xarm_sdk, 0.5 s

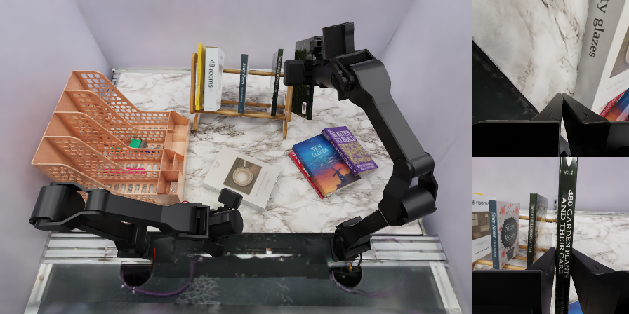R 406 -183 334, 77 11 -62, 10 -99 -6, 10. L 76 23 55, 39 -44 -81, 77 -32 55, 0. Camera -169 17 853, 50 0 -87, 1 -100 1
right.set_servo_cartesian([406.3, -183.1, 334.3, -174.6, -51.3, 1.4])
right.set_gripper_position(102)
left.set_servo_cartesian([76.5, 23.5, 54.6, 146.0, 12.2, 59.2])
left.set_gripper_position(0)

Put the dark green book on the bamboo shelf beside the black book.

right.set_servo_cartesian([457.6, -143.6, 289.3, -171.8, -52.5, -5.8])
right.set_gripper_position(0)
left.set_servo_cartesian([76.4, 23.5, 54.5, 146.1, 12.3, 59.3])
